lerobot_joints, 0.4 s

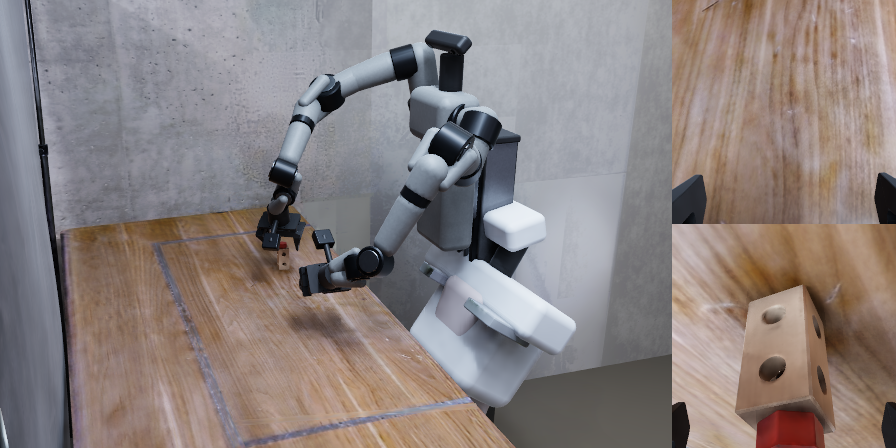R joints -74 11 -96 -68 58 74 -24, 396 -141 67, -18 -30 -94, 85 -52 0, 77. L joints 54 150 30 -108 79 -44 -38, 406 159 84, 8 -85 -53, -100 -6 -6, 69. Camera 927 1693 824, -33 -88 -34, -94 35 0
{"right_j1.pos": -73.8, "right_j2.pos": 10.9, "right_j3.pos": -95.5, "right_j4.pos": -67.6, "right_j5.pos": 58.5, "right_j6.pos": 74.3, "right_j7.pos": -23.7, "right_grip.pos": 86, "left_j1.pos": 54.5, "left_j2.pos": 149.9, "left_j3.pos": 29.5, "left_j4.pos": -107.7, "left_j5.pos": 78.7, "left_j6.pos": -43.7, "left_j7.pos": -37.6, "left_grip.pos": 77}

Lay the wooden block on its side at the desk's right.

{"right_j1.pos": -75.5, "right_j2.pos": 5.1, "right_j3.pos": -103.6, "right_j4.pos": -67.1, "right_j5.pos": 49.0, "right_j6.pos": 71.0, "right_j7.pos": -32.3, "right_grip.pos": 87, "left_j1.pos": 54.5, "left_j2.pos": 149.9, "left_j3.pos": 29.5, "left_j4.pos": -107.7, "left_j5.pos": 78.7, "left_j6.pos": -43.7, "left_j7.pos": -37.6, "left_grip.pos": 78}
